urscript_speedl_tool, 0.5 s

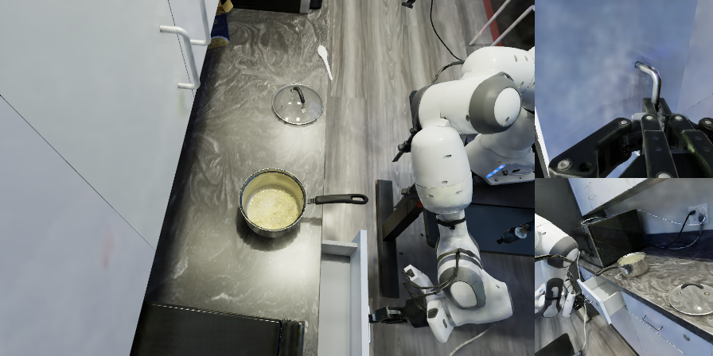R 297 1066 101, -78 62 -7, 62 78 -6, 8. Camera 939, 1 89 45, 100 -1 0

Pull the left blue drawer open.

speedl(in_tool([-0.023, 0.130, -0.158, 0.01, -0.02, 0.00]), a=5)
rq_move(254)
